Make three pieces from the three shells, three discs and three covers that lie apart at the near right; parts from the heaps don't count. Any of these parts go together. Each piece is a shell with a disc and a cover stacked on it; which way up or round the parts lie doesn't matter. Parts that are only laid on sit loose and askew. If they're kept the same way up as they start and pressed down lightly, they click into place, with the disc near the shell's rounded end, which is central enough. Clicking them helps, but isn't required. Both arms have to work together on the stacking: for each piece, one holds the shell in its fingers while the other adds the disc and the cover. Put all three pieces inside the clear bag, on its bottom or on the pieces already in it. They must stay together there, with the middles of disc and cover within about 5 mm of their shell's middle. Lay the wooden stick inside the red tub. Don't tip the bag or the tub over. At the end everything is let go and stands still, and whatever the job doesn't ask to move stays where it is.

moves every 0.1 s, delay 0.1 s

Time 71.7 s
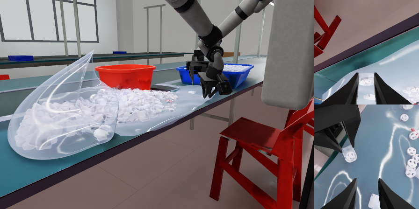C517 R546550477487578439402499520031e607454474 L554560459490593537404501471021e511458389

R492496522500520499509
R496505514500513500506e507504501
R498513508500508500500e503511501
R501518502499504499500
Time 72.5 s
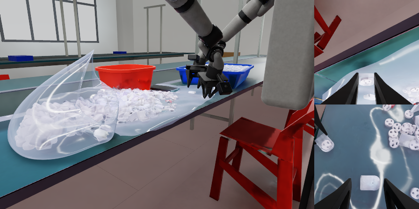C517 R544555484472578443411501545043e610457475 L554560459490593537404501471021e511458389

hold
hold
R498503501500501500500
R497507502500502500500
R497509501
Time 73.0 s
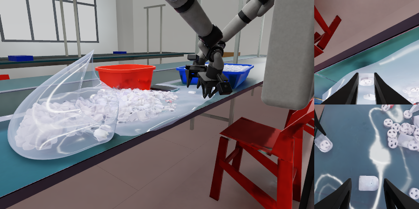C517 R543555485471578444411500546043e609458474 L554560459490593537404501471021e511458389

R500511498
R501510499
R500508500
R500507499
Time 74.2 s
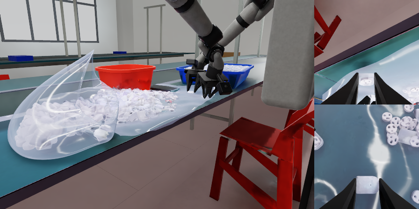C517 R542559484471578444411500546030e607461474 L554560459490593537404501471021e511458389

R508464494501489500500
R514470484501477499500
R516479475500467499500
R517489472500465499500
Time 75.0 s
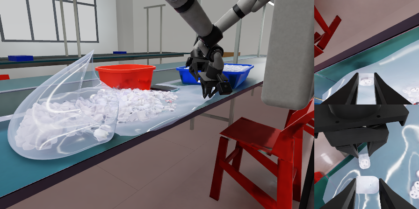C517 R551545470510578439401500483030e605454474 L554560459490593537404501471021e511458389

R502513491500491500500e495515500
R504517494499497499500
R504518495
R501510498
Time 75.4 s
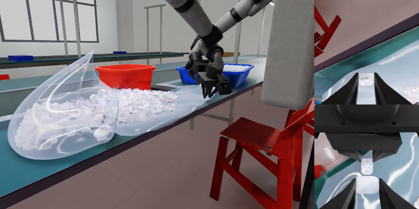C517 R552549468517578440404500472030e603458474 L554560459490593537404501471021e511458389

R499503500
hold
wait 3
R501501494
R503502488
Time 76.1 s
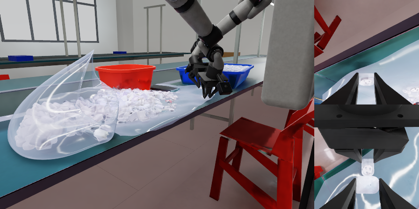C517 R552551467517578440404500472030e603460474 L554560459490593537404501471021e511458389

R505503485
R508505487
R507508494
R505509497
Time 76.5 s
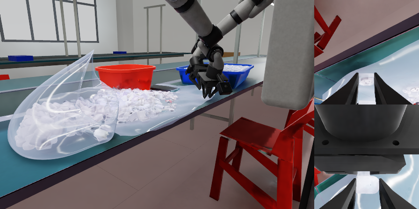C517 R552552462517578440404499472030e604459474 L554560459490593537404501471021e511458389

R503511499
R503513499
R503512498 L500500500500500500509
R501510498
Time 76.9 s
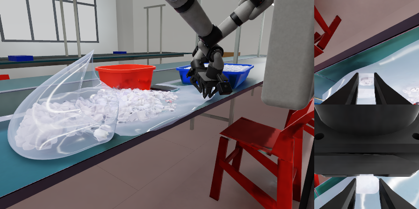C517 R553556462517578440404499472030e604461474 L554560459490593537404501471021e511458389

R501511498
R502513498
R502512499
R502512499
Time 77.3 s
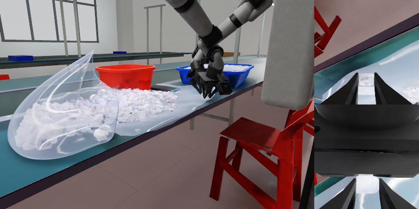C517 R553557462517578440405498470030e603462474 L554560459490593536404501472021e511458389

R501510498 L500500501500500500490
R501508498
R501503498501501499514
R501502498501501499512 L500500501501500500504
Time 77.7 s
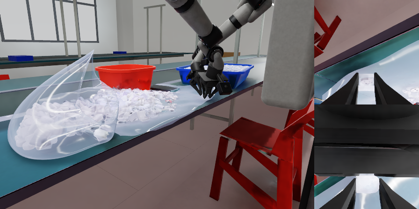C517 R553558462517578440404499471032e603463474 L554560459490593536404501472021e511458389

R501492500500501499508
R502482502 L500500500500500500490
R498478515
R496479527 L500500499500500500504
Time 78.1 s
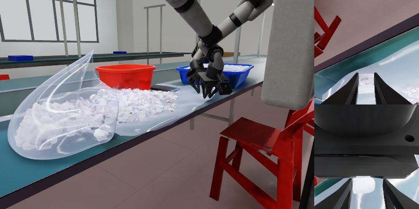C517 R552555462517578440404498471041e603461474 L554560459490593536404501472021e511458389

R496485525
R495490517 L501500500500500500490
R496495505
R498499501 L501500500500500500504
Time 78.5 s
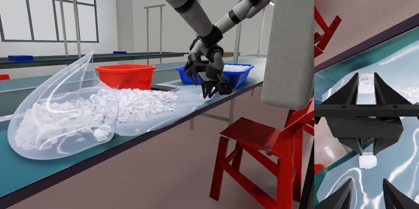C517 R551549471517579441404500472041e602459474 L554560459490593536404501472021e511458389

hold
hold
L501500500500500500490
hold
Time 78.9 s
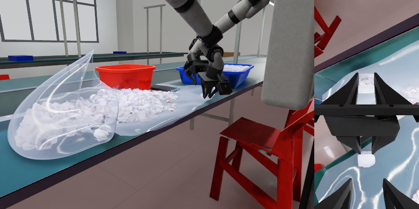C517 R550549471517579441404500472041e601460474 L554560459490593536404501472021e511458389

L501500500500500500504
hold
R503500493500500500484
R504500486500500500484 L500500500500500500490
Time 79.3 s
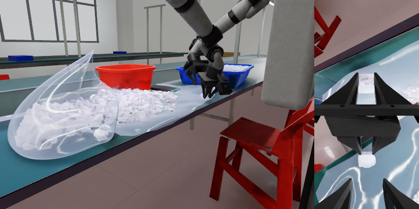C517 R550549470517578440404499472034e602459474 L554560459490593536404501472021e511458389

R507502481500500500474
R509503484501500499484 L501500500500500500504
R509506487501501499493
R507509488501501499505
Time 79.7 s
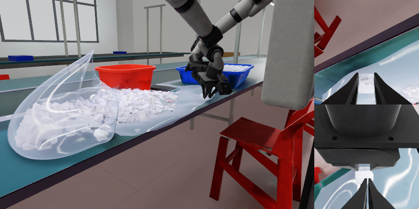C517 R552550462517578439404499471002e604458474 L554560459490593536404500472021e511458389

R506511494 L500500499500500500490
R505511497
R503511499 L501500499500500500509
R502511500
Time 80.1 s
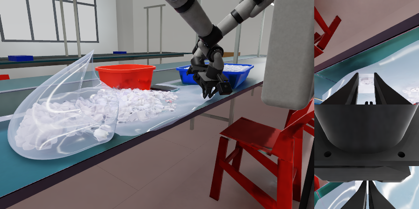C517 R553553460517578440404499472002e605458474 L554560459490593536404500472021e511458389

R501511500
R499510500
R500508501
R501508499
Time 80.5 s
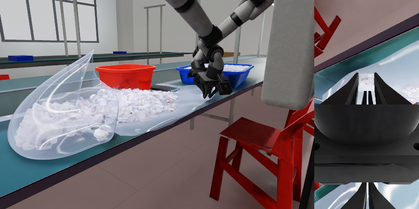C517 R553556461517578440404499472002e604460474 L554560459490593536404500472021e511458389

R502506499 L499500500500500500490
R502506499
R502497501
R501489503 L500500500500500500504
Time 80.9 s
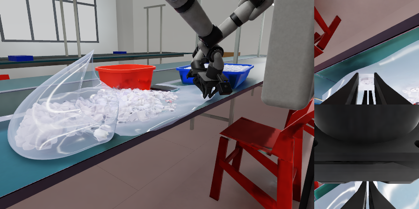C517 R553556461517578440404499472003e604460474 L554560459490593536404500472021e511458389

R498482513501500500519
R495478523501500500519 L500500500500500500490
R496484523501500500520
R496489519501501500511 L500500499500500500504
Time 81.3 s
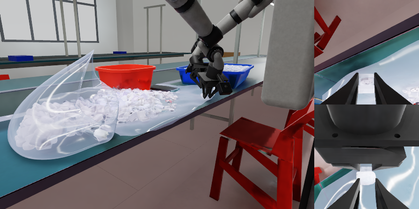C517 R552550466517578440404500472022e603459474 L554560459490593536404500472021e511458389

R497495506500500500506
R498499501 L499500500500500500490
hold
L499501500500500500504
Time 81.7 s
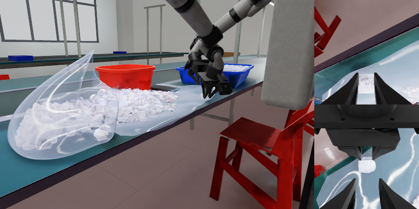C517 R551548469517578440404500472030e603458474 L554560459490593536404500472021e511458389

hold
L500500499500500500490
L501500499500500499514
L499501500500500500507
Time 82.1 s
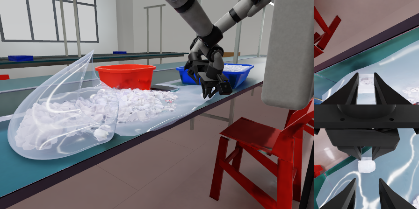C517 R551548469517578440404500472030e603458474 L554560459490593536404500472022e511458389

L499500501
L500498502
L500498502
L500498502
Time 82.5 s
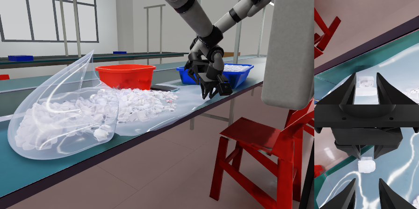C517 R551548469517578440404500472030e603458474 L554561458489593536404500472028e511458389

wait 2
L500499500
L500499499
L500500499
L502501498
L502501499
L502500499
hold
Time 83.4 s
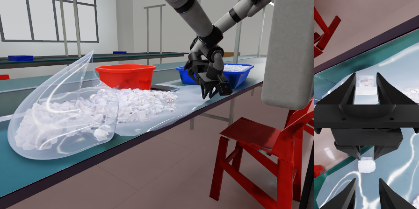C517 R551548469517578440404500472030e603458474 L554560458489593536404500471028e511458389

hold
hold
hold
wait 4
R503502493500500500480 L500500499
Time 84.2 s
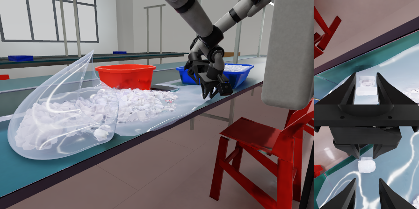C517 R551548469517578440404500472030e603458474 L555560458490593536404500472028e511458389

R505504486500500500480
R506508481500500500486 L500501499500500500486
R507512484 L499501499500500500486
R505512490 L499500499500500500493
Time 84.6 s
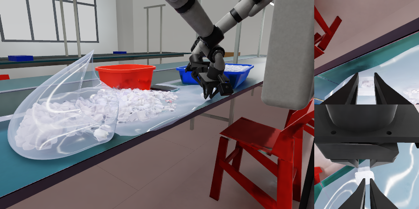C517 R552550463517578440404500472004e604458474 L555560458490592537404501472017e511458389

R503511494500500500505
R502512496500500500505
R501511496500500500505
R500510495499500500505 L500500500500500500506
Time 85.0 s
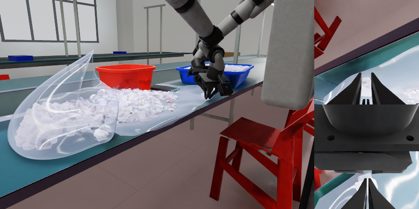C517 R554555461518578441404500472002e604459474 L555561458490593536404500472013e511458389

R499509496499500501505 L500500500500500500506
R499508497
R499505498
R499503498
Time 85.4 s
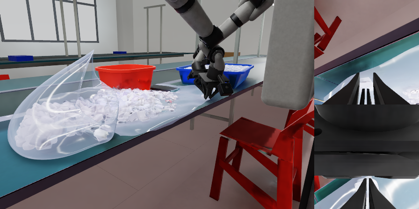C517 R554557461518578440404500471003e604461474 L555561458490593536404500472018e511458389

R499503498
R498494500 L500500500500500500495
R497485502 L500500500500500500495
R494479513500501500519
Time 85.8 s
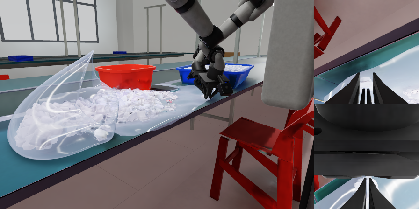C517 R553556461517578440404499471003e603460474 L555561458490593537404501472014e511458389

R493477524501501500519
R495483524501501500520
R494487517500500501510
R496494506500499501506
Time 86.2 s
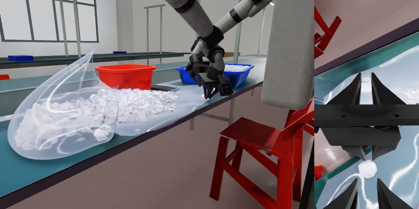C517 R552549468518578441404501472027e603458474 L555561458490593537404501472013e511458389

R496498500
R497499498
R498499498
R498500498
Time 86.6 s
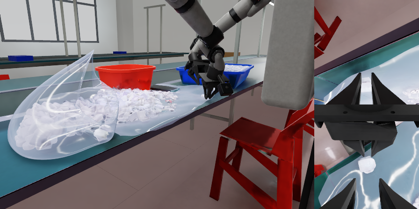C517 R552548469518579441404500472030e603458474 L555561458490593537404501472013e510458389

R498500498
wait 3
R504500506504500502500 L500499500500500500518
R508500512508500503500 L500498499500500500518
R517498526516500505512 L501496499500500500528
R526499539523500506512 L500495500500499500518
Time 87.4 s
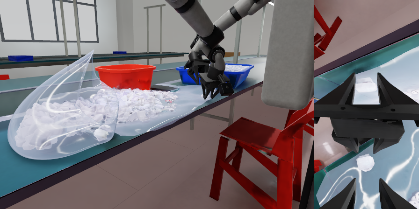C517 R552549471515583447405498470033e605455474 L556560457490593536404501472033e510458389

R530497547528500508518 L497495506493493497511
R531496551530500509512 L494497511486487495500
R532496550530500509516 L492497517483483494500
R532496548529500509510 L499499514483483492500
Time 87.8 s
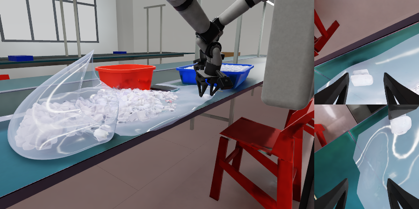C517 R562549488504598482405498468054e618443473 L553558460490596525408501461047e511458391

R528497539524500507513 L503503508489489494500
R524498534520501506508 L502506505494495497500
R517505525514501504506 L503507498496499499500
R514512518508500503500 L502503500
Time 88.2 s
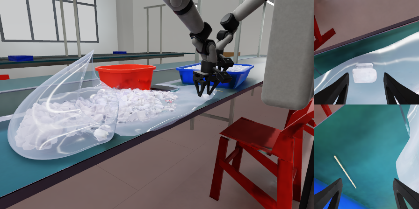C517 R571549504494599515406499467069e628437470 L552560463494599511414501449047e514461394

R510516511503500501500 L502501500500499499475
R511519507 L501501500500499500475
R506511504 L501500500499500500485
R500504501 L500501500499500500493
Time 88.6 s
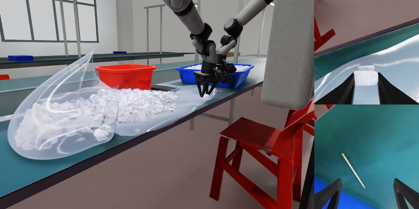C517 R575554507493598519406500467070e628439470 L553560464494599510414501449030e515462395

L500500500499500500493
R500500502 L501500500500499499493
R501500502 L500491499
R501500502 L501483499
